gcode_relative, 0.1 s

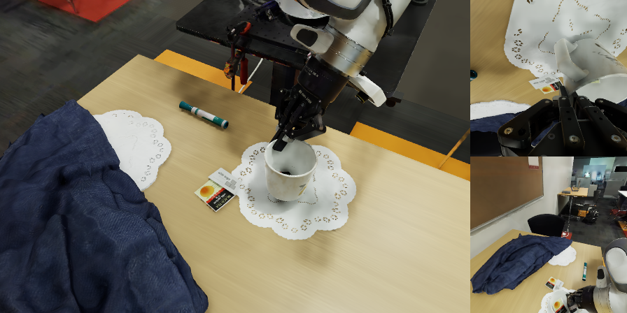R 487 144 102, 50 -28 -82, 61 78 11, 8. Camera 942 304 619, -57 -31 -76, -48 88 0

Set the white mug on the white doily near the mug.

G91 G1 X0.4 Y-0.4 Z0.7 A-0.1 B0.0 C0.2 S0.4
